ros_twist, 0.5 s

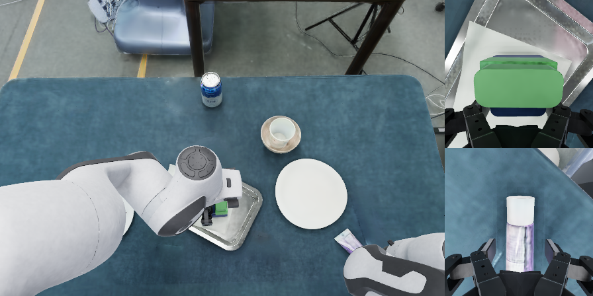R 286 -413 29, 0 0 -100, -64 77 0, 64. L 431 25 46, -1 0 -100, -99 -10 1, 67. Camera 250 -28 882, 38 2 -92, 2 -100 -1

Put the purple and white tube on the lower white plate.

right_twist: {linear: {x: 0.001, y: 0.000, z: 0.011}, angular: {x: 0.00, y: 0.00, z: 0.00}}
right_gripper: {position: 0.000}
left_twist: {linear: {x: -0.001, y: 0.007, z: 0.121}, angular: {x: 0.00, y: -0.01, z: 0.00}}
left_gripper: {position: 0.085}
